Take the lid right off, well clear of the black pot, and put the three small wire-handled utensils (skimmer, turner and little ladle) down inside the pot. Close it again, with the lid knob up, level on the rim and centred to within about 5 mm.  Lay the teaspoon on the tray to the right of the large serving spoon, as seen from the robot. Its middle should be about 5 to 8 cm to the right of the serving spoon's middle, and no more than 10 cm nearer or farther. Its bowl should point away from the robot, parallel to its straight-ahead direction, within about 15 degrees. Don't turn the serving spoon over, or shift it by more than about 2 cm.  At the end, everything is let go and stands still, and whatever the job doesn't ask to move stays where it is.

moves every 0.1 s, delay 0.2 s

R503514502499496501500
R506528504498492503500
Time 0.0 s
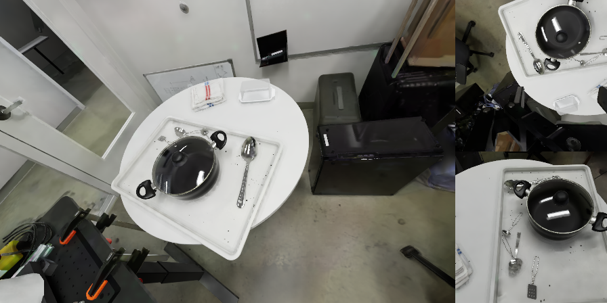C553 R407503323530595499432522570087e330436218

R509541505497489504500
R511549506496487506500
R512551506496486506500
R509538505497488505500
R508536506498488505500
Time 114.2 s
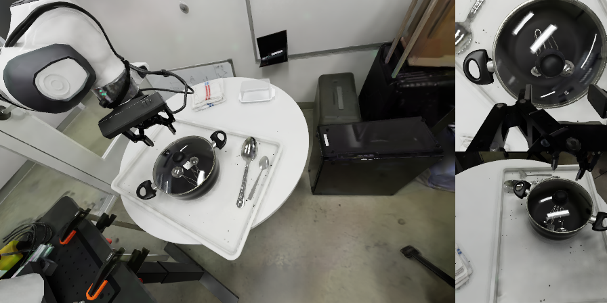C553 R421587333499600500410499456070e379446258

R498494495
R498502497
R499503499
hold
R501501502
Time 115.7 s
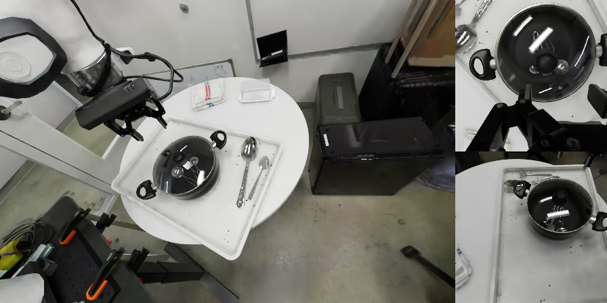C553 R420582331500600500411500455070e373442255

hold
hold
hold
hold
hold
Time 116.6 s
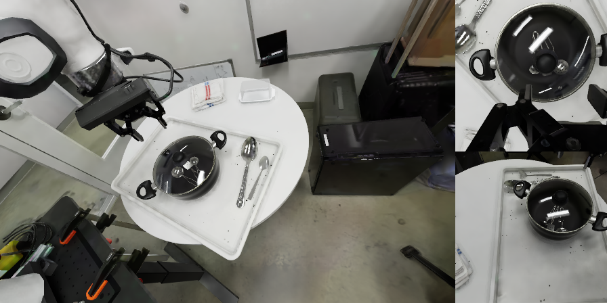C553 R420582331500600500411500455070e373442255

done
